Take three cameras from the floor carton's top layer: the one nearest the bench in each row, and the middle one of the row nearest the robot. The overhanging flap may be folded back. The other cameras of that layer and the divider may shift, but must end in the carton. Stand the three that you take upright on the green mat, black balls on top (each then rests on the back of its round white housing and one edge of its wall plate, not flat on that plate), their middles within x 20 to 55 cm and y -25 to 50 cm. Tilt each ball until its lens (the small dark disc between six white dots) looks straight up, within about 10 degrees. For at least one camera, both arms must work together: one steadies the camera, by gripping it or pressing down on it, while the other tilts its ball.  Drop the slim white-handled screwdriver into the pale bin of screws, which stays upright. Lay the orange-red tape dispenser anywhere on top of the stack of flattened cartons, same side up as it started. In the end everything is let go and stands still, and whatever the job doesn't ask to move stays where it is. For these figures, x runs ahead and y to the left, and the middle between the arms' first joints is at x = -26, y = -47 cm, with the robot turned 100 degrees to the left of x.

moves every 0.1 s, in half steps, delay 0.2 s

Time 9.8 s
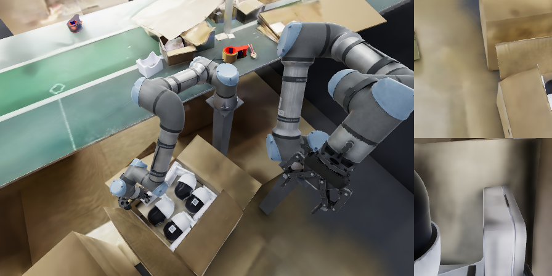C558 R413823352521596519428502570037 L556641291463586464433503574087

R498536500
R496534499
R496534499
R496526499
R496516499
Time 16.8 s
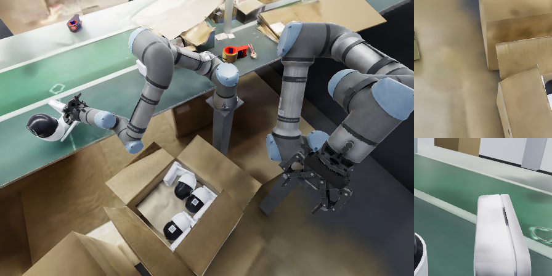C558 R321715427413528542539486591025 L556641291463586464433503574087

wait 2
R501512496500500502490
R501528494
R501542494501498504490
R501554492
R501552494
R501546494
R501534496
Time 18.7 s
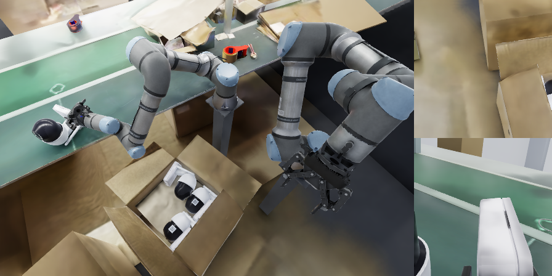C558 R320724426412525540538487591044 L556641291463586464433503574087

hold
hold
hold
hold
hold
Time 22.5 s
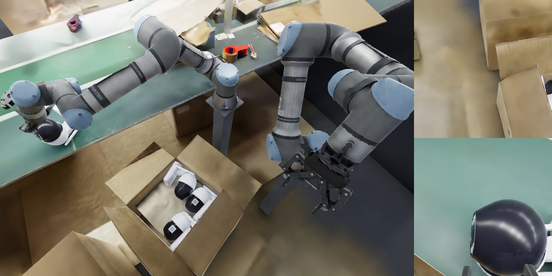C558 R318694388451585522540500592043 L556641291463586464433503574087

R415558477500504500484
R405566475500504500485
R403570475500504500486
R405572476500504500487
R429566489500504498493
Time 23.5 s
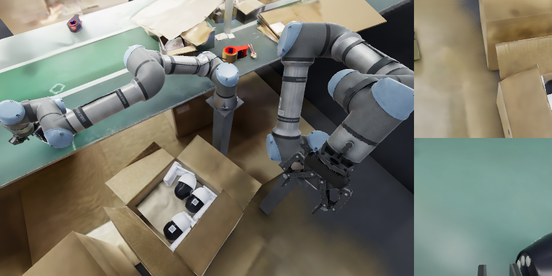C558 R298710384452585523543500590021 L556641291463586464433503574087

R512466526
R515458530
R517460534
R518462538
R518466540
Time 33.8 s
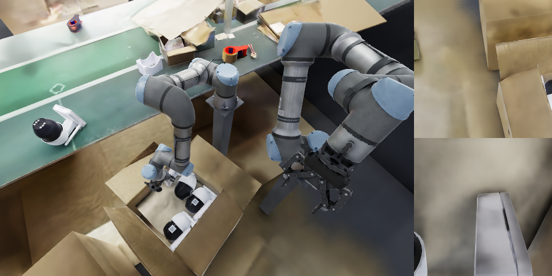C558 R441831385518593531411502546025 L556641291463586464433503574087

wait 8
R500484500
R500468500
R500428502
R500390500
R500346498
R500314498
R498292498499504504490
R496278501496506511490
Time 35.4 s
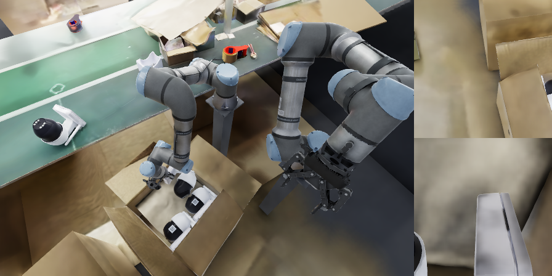C558 R440819385518593531411502546025 L556641291463586464433503574087

R490272504493514521490
R486270504491520532490
R483270505488526540490
R479270505485530549490
R477270506484532553490
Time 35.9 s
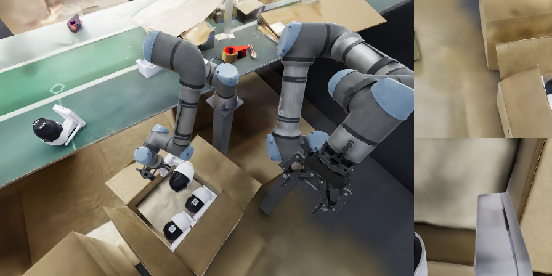C558 R439787385512595528414496551025 L556641291463586464433503574087

R475270506482534555490
R475268506482534555490
R475268506482536555490
R471268509481536558490
R470270513481536558490
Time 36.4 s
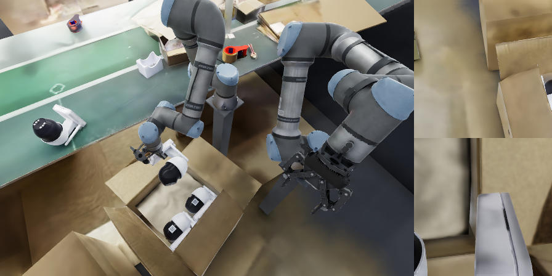C558 R435752386490597521427479565025 L556641291463586464433503574087

R456276529479540562490
R445282547480542566490
R423310577479544570490
R405334604477546574490
R387376631477546574490
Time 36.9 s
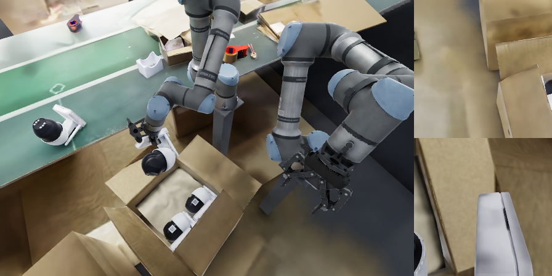C558 R429719389464592516450466580025 L556641291463586464433503574087

R374410651477546574490
R366446667479544570490
R364472677478542568490
R363490684480540566490
R361498686480540566490
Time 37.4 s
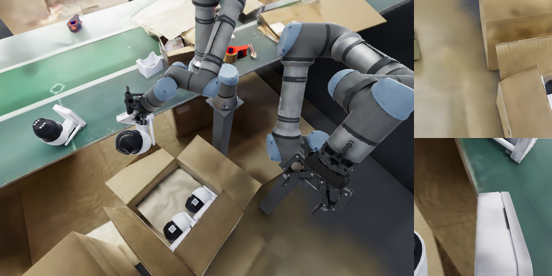C558 R412701408436574519484463592025 L556641291463586464433503574087

R364506690482540564490
R364506691482540564490
R369514685483538559490
R374522680484536555490
R389546655487530545490
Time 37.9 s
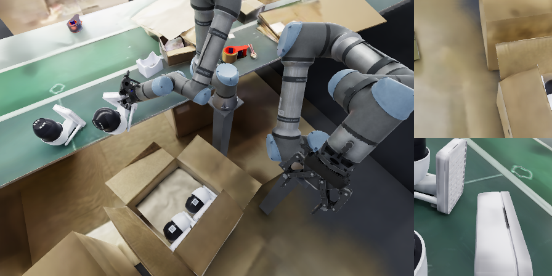C558 R390701435419552527515473595025 L556641291463586464433503574087

R403568631489524534490
R426576595494516523490
R444580566496510515490
R463560538497504509490
R479540522
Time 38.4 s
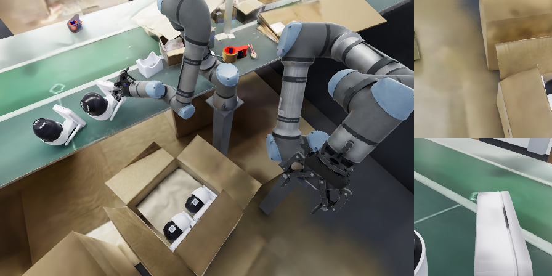C558 R374709456414536537533484593025 L556641291463586464433503574087

R489522510
R495510505
R496504501
hold
hold
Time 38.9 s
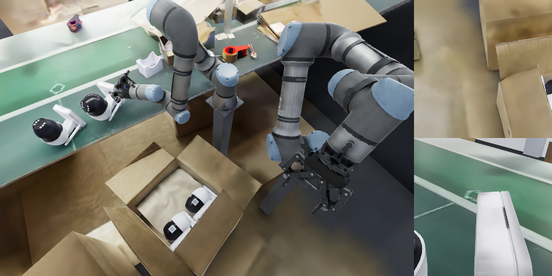C558 R371715460414534538535485593025 L556641291463586464433503574087

hold
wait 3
R502514500
R502528500500500502490
R502542500
R502550498501498504490
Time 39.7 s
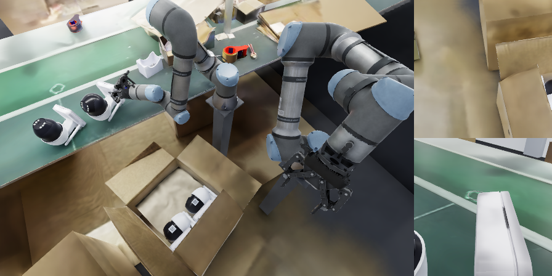C558 R370715460414534537535486593025 L556641291463586464433503574087

R502548498
R500544498
R500532498
R500520498
R500512498500500500519
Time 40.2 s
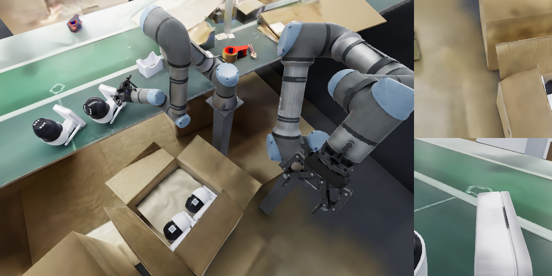C558 R370722460413532537534486593025 L556641291463586464433503574087

R500506498500500500519
R502504498500500500519
R502502500500500500519
R502502500500500500512
hold
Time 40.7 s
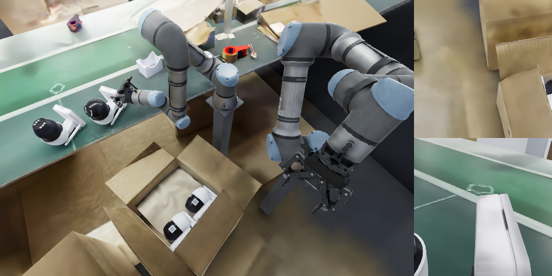C558 R370724460413532537534487593038 L556641291463586464433503574087

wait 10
R506482497500500498500
R513462494497500496500
R526426486494500491500
R537396478492502485500
R534372460484502474500
R531386463484502474500
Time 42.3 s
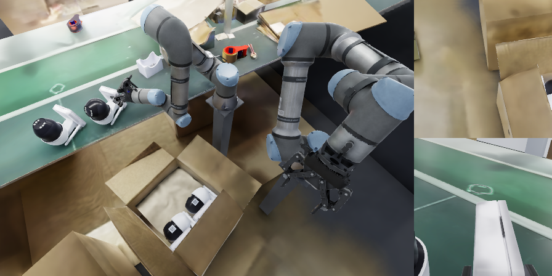C558 R372720459413534537534487593044 L556641291463586464433503574087

R524376450478504465500
R520402460483502470500
R509404428475504457500
R500404397467504446500
R483430357462506437500
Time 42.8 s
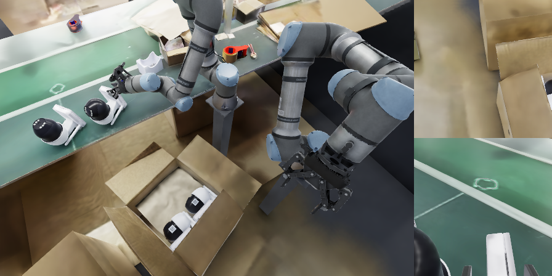C558 R375703452420549534533490594044 L556641291463586464433503574087

R473452330459508432500
R471474341462508439500
R471488357467506446500
R480498400478504463500
R488500437486504476500
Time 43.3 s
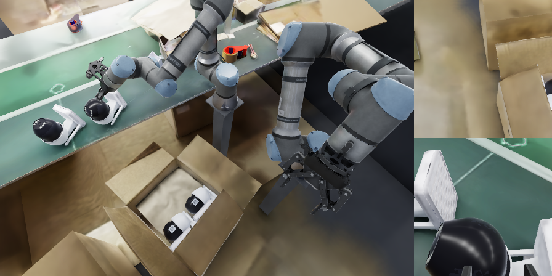C558 R372694432439576524534497594044 L556641291463586464433503574087

R493500467492502487500
R498500484497502492500
R497500492
hold
hold
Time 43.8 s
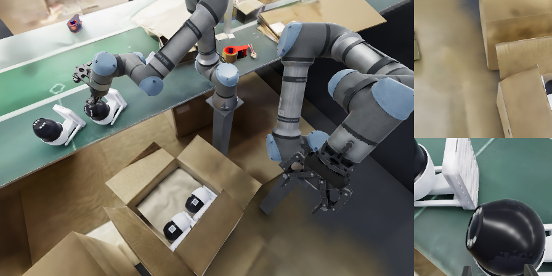C558 R370694422450585519535500594044 L556641291463586464433503574087

hold
hold
hold
hold
R488508498500502502500
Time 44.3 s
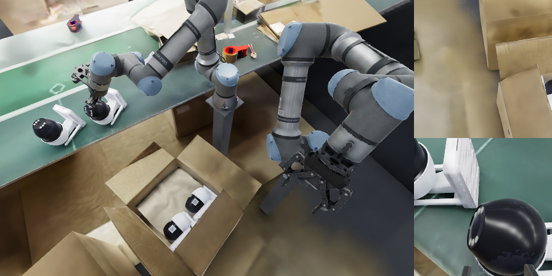C558 R370694421451585519535500594044 L556641291463586464433503574087

R473516496500506502500
R446528490500510502490
R425538486500516502490
R408546482500518500484
R398554480500522500484
R396558482500522500487
R398562484500522500488
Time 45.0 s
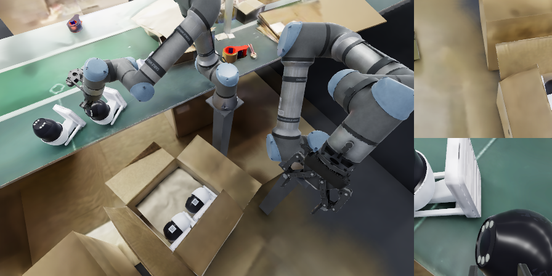C558 R362698420452585522541500591034 L556641291463586464433503574087

R424560494500516500493
R452556502500512500494
R477534510500506500500
R494512515
R505492521
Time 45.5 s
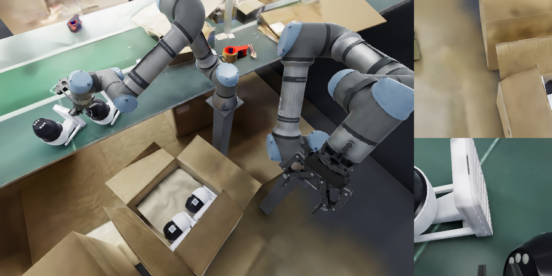C558 R349707418454585526549499587021 L556641291463586464433503574087

R512482526
R517474532
R520472535
R524474539
R525476541
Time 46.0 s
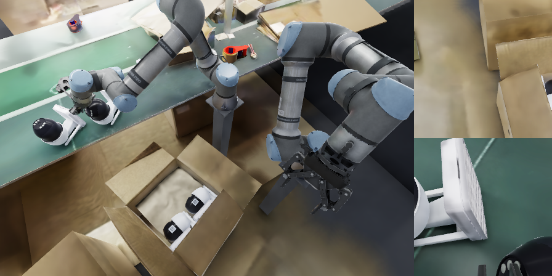C558 R349707421454585527550500587021 L556641291463586464433503574087

R527480542
R527484544
R527490544
R527496544
R525502543
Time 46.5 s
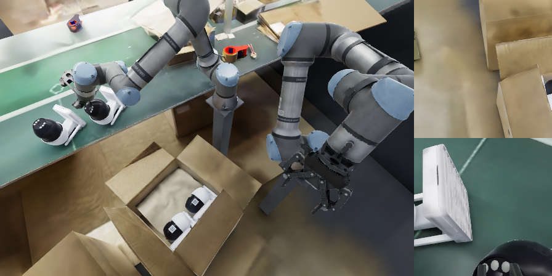C558 R353704427454585527550500587021 L556641291463586464433503574087

R525506541
R519506529
R513504520
R508490511
R505478505
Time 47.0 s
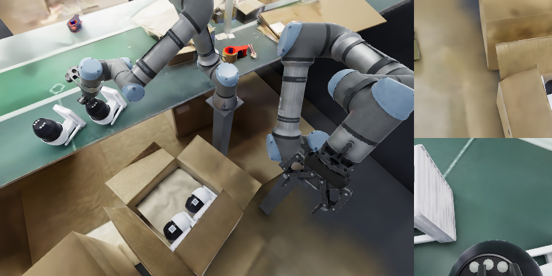C558 R356704433454585527550500587021 L556641291463586464433503574087

R520454489
R537434476
R558420456
R574412442
R572422442
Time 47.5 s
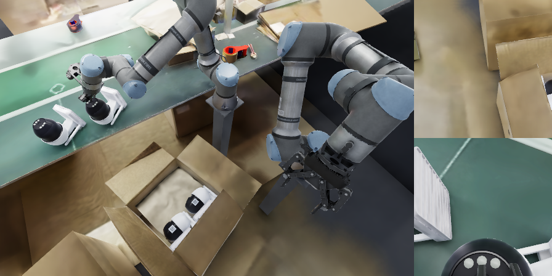C558 R359700433454585527550499587021 L556641291463586464433503574087

R567434447
R547454462
R530470473
R516482483
R509490491
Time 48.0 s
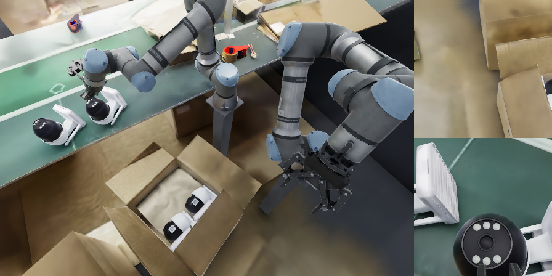C558 R368690426454585527550500587021 L556641291463586464433503574087

R503494493
R501494494
R501496496
R499496496
hold
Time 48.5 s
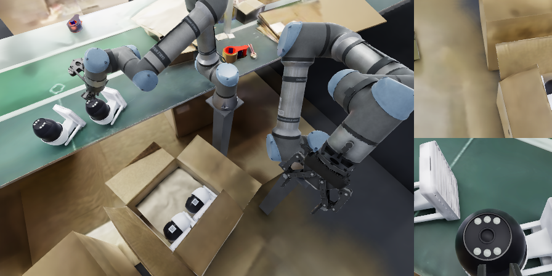C558 R370688425454585527550499587021 L556641291463586464433503574087

hold
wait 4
L485526508499498496500
L470552517501496492500
L444596531502494486488
L424632542503490479488
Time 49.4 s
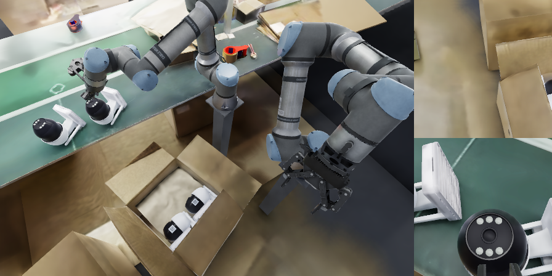C558 R370688424454585527550500587021 L555642292464586464433503574087

L407658551502488475480
L398676557502488471480
L392684562501486469482
L389688564499486470484
L387690564499486470483
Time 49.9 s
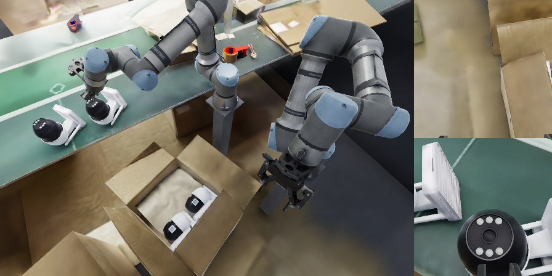C558 R370688425454585527550500587021 L544661297475590464430509571072

L387692566499486470484
L387692566501486469483
L389694566501486469484
L389694566501486467483
L389694566501486467484
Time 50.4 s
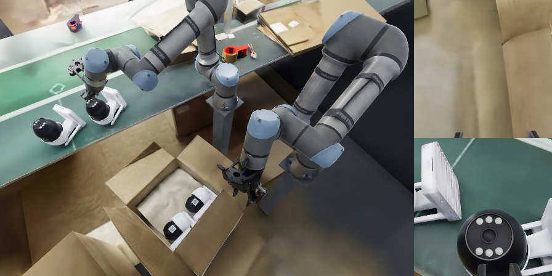C558 R370688425454585527550500587021 L527690306492593464428520566052

L389692566501486467483
L389692566501488469484
L389692566501488469483
L389692566501488469484
L389692564501486469483
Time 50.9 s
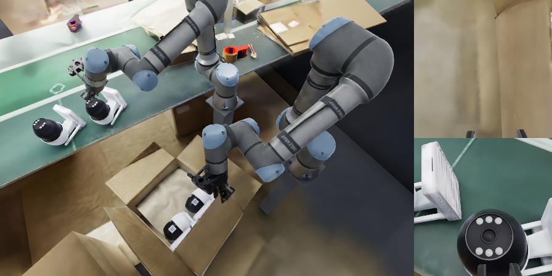C558 R370688425454585527550500587021 L510718316511593465427531561032

L389694564501486467484
L396694561501486469479
L402694558502488471480
L420690547500490476487
L437688536501492480488
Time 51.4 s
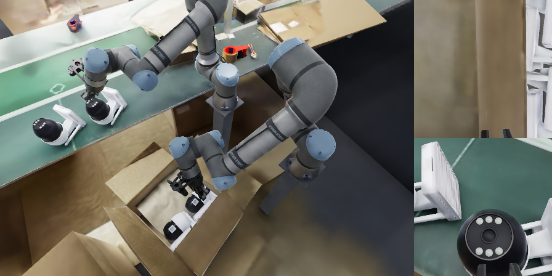C558 R370688425454585527550500587021 L494747325528590467429542557012

L463680520499494484500
L483672507500496488500
L501662496499496494500
L514654488
L518632485
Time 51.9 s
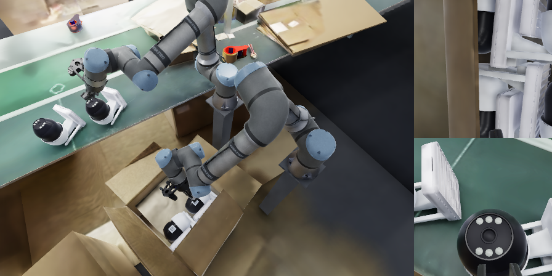C558 R370688425454585527550500587021 L485774330538587469432549554000

L520614483
L518580487
L513552492
L508530497
L506516497
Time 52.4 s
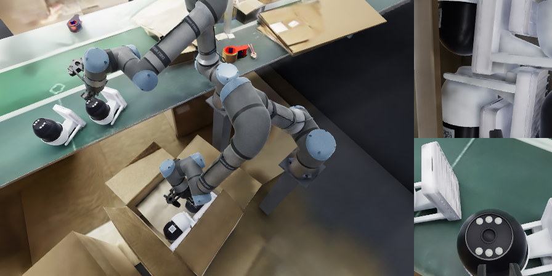C558 R370688425454585527550500587021 L487793328539587469431550553000

L504508499
L502504500
hold
hold
hold
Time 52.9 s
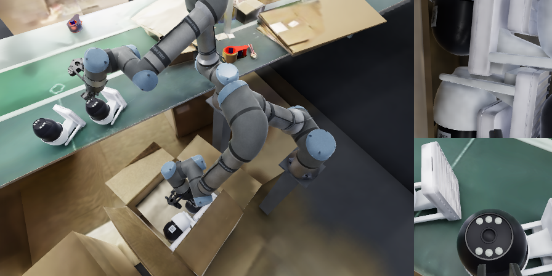C558 R370688425454585527550500587021 L488796328539587469431550553000

hold
L511502490
L524506482
L541512467
L556516455
L567506447
L572496442
L574478440
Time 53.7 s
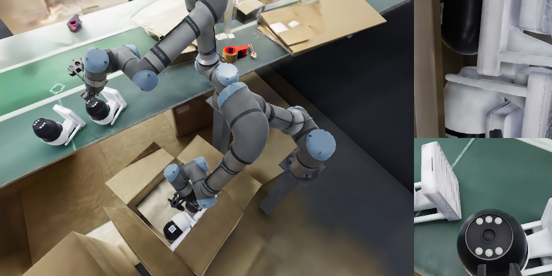C558 R370688425454585527550500587021 L492797324540586469432550553000

L572462442
L575448439503500504500
L581440437505500505500
L588438431510500513500
L592436427515500518500
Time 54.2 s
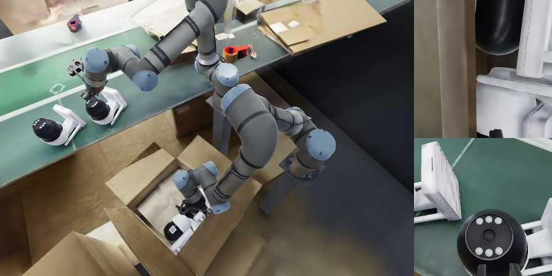C558 R370688425454585527550500587021 L503794316539587469431550553000

L597442424518500525500
L500500500500500500500
L500500500
L482508515495500495500
L482508515
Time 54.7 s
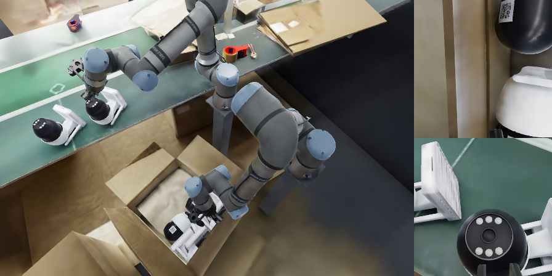C558 R370688425454585527550500587021 L513788308535590474429544555000

L489506508
L494504503
hold
hold
hold
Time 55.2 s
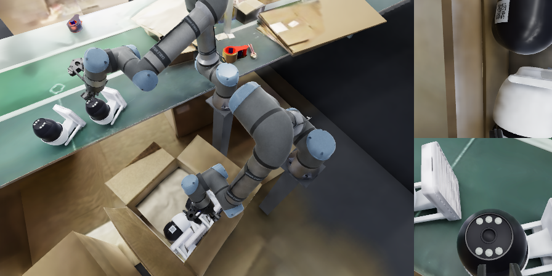C558 R370688425454585527550500587021 L511789310537589472430546555000

hold
L498488500
L498476500
L513464490503500504500
L523456480503500508500
L541454467508500513500
L554454457511500517500
L567458447513500520500
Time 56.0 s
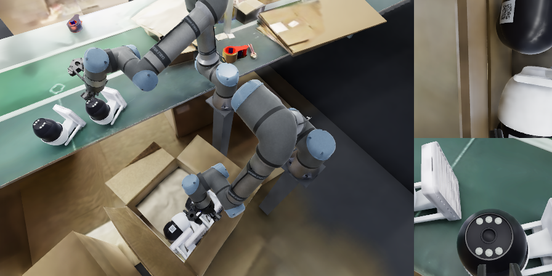C558 R370688425454585527550500587021 L512786309536589473430545555000

L574460440516500524500
L579468437519500527500
L583474434521500529500
L575482439520500527500
L568486445518500525500
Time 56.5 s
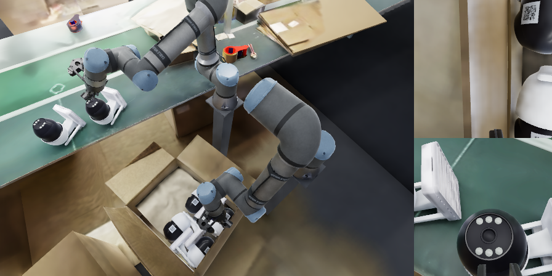C558 R370688425454585527550500587021 L522780301527594480426533558000

L535494480515500518514
L504500514514500514500
L464508564518500509514
L434514606522502509514
L411520642525502506513
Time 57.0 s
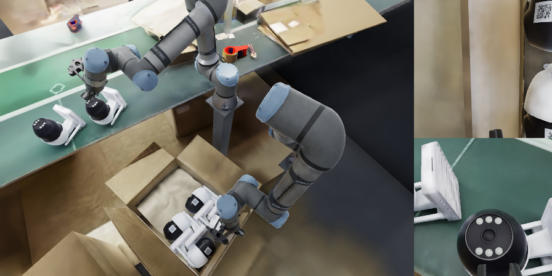C558 R370688425454585527550500587021 L530779296516598489423519560006

L396524660530502507510
L389526671532500507524
L388528674531500505524
L403524653527500506515
L417520630523500504514
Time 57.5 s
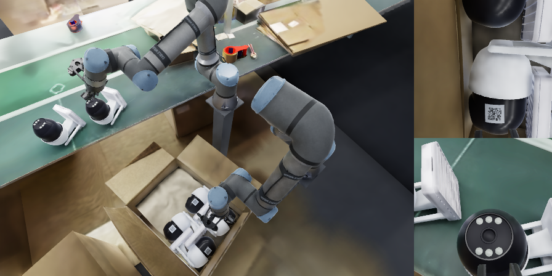C558 R370688425454585527550500587021 L517782316512599502423508563024

L443514590515500504500
L464508556511500502500
L479504532
L488502516
L493500507
